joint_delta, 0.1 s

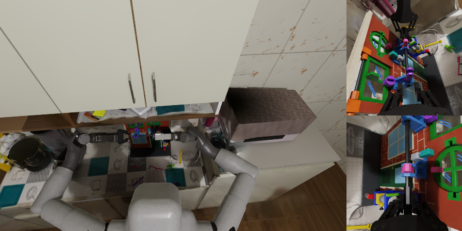R joints 86 36 -87 -91 25 26 34, 558 12 257, 48 58 -66, 79 4 61, 15. L joints -68 67 67 -79 -42 -20 -60, 524 214 295, 33 -85 -41, -82 -4 -57, 23. Camera -78 -32 1231, 63 -2 -77, -1 -100 2

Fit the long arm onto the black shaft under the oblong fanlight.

R499495501500501502499485 L500500500500500500500499
